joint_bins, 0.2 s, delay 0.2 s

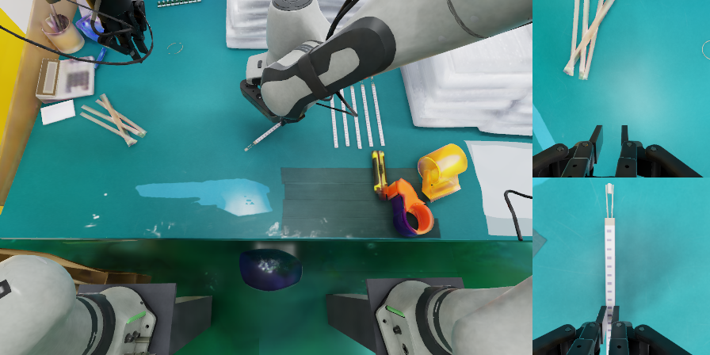R joints 10 28 19 -121 -16 146 -90, 502 -57 53, 0 1 -100, 77 64 0, 10. L joints 44 12 -51 -117 11 124 -83, 569 280 235, 1 0 -100, 93 -37 1, 24. Camera 67 -1 704, 37 -1 -93, -2 -100 0

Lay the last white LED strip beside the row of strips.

135 125 113 125 139 133 187 0 128 128 128 128 128 128 128 70
